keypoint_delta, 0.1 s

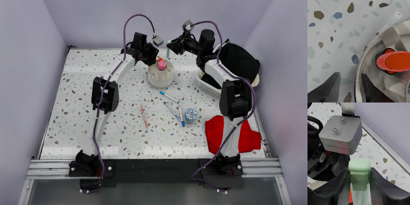R 101 705 716, -85 5 53, 53 4 85, 22. L 18 848 731, 59 61 53, 66 2 -75, 22. Camera 945, 2 88 47, 100 -3 0

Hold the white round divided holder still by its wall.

R500502501511501519488499482 L501502499499500499506502492
